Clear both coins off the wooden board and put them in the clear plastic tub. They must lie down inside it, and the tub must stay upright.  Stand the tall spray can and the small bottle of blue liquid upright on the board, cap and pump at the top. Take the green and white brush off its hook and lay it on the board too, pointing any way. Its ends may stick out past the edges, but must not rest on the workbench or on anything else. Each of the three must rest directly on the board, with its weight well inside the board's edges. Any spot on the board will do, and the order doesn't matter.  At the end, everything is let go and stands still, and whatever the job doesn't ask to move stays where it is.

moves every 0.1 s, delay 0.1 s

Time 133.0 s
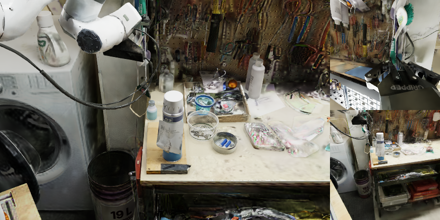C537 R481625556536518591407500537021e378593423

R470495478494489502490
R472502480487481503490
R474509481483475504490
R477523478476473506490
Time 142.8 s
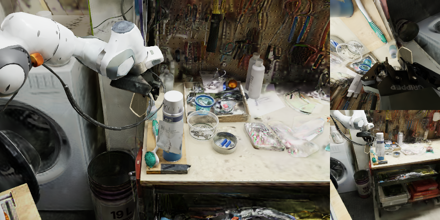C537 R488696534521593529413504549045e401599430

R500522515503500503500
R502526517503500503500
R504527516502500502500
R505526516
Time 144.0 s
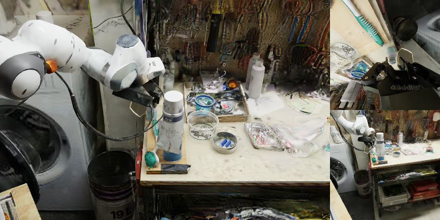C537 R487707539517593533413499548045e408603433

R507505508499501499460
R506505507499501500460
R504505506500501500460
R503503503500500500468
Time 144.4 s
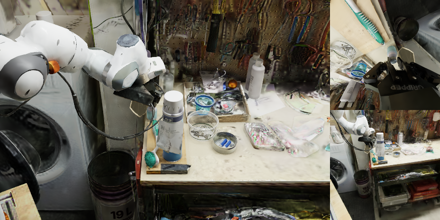C537 R488708541518593533413500549029e409604434

R501502500500500501474
R500502498500500501474
R499502498499500501474
R499502498
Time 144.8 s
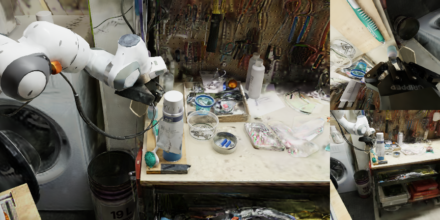C537 R489708542518593533413500549026e410604435

R499502498
R499502498
R498502498
R498502498
R498502498
R499502498
R499502498
R499502498
R499502498
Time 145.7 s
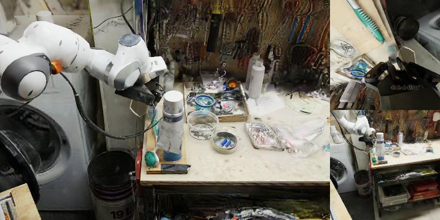C537 R489708541518593532413500549026e410604435

R498502498
R499502498
R500490498
R502479498
R509465496500504500490
R516451494501508499490
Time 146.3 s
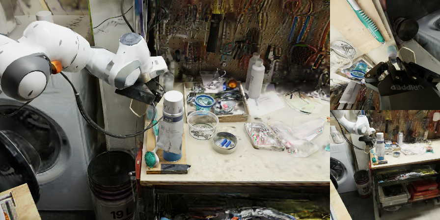C537 R489708541517594531413500549026e410604435

R525453488502516498490
R529460482502523498490
R532472472501529498490
R533480465500533498490
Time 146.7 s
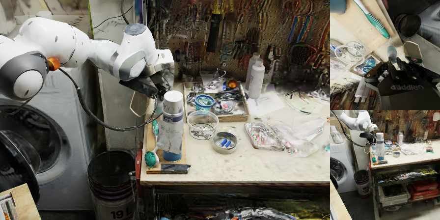C537 R497699537522593528422499563026e409603434

R528486457500531498490
R521489450501529498490
R512492457501521498490
R503495465501515497490
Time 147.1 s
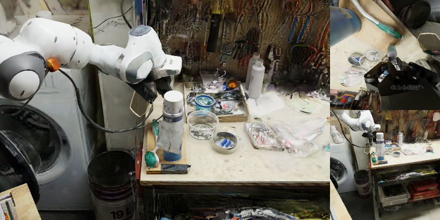C537 R508699525529594519446500584026e409603433

R496496479501508497490
R494497488502505497490
R494497495502502496490
R496498497503501496490
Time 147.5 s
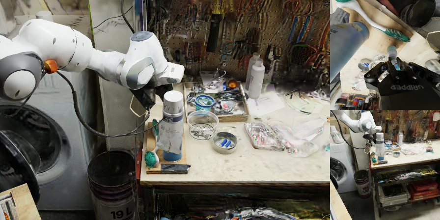C537 R509703517529594514455501589026e408602432

R497499499503500496490
R497502499503500496490
R497502499502500496490
R496502499502500497490
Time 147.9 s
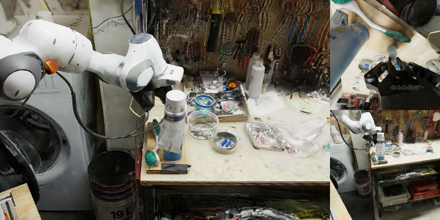C537 R509704517531594515455501589026e408602432

R496501499502500497490
R496501499502499497490
R496501498502499497490
R496501498502499498490
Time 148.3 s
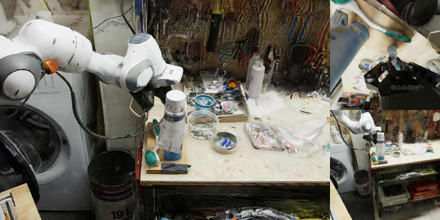C537 R509704517531594514455501589026e408602432

R496501498502499498490
R496501498502499498490
R496501498502499498515
R496501498502499498515
R496501498502499498515
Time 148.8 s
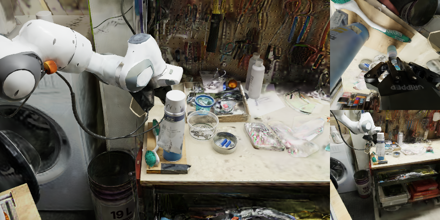C537 R509704517531594514455501589029e408602432

R497499500503499497508
R499495502503499497500
R499493501
R499492499
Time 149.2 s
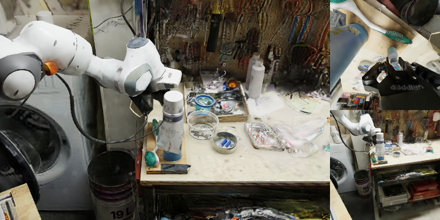C537 R509706517532593516455500589041e408602432

R499492499
R499494499
R499497499
hold
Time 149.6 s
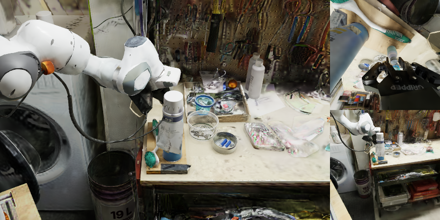C537 R508704517534593517455500589041e406601431

R497493499
R494485499499500499500
R489470497499500498500
R483458495498499497500
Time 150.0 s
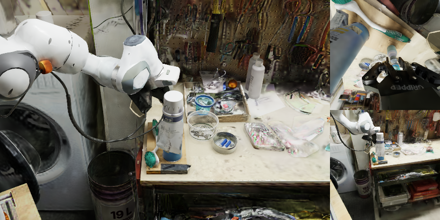C537 R508701517535592517455500589041e405600430

R480458493498500497500
R480462492497500498500
R484477492
R489490494
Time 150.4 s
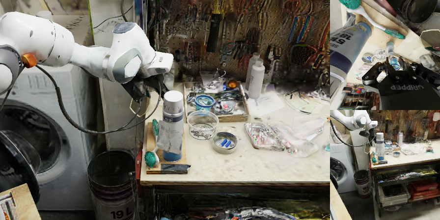C537 R505689516539590518454502589041e398597427

R493499496498501502500
R496504498498501503500
R497504499498501503500
R498502501
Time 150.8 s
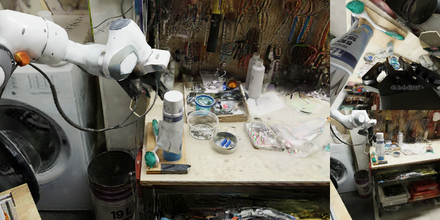C537 R503687514539591517454504589041e395596426

R499500503
R500499504
R501498504
R502499503
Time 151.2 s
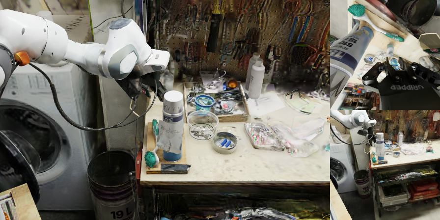C537 R502688514538591515454504589041e395596426

R502500502
R502501502
R502502501
R502502501
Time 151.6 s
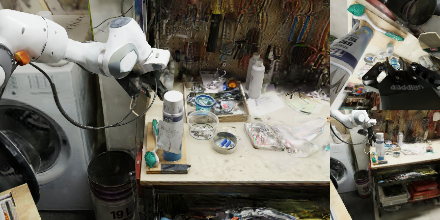C537 R502687515538591515454504589041e395596426

R501502501
hold
hold
hold
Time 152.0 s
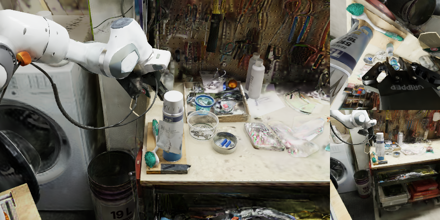C537 R502688515537592515455504589041e395596426

hold
hold
hold
hold
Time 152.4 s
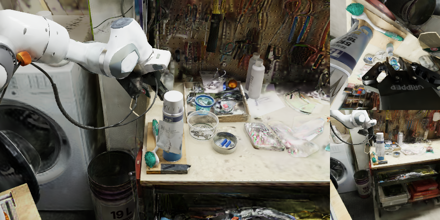C537 R502688515537591515455504589041e396596426

hold
hold
hold
hold
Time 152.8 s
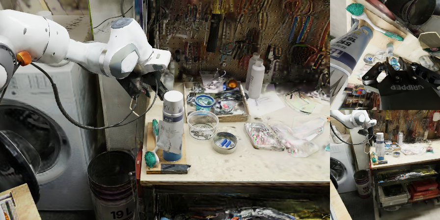C537 R502688515537591515455504589041e396596426

hold
hold
hold
hold
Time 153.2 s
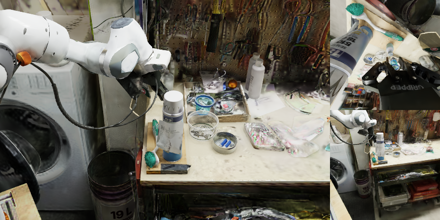C537 R502688515537591515455504589041e396596426

done
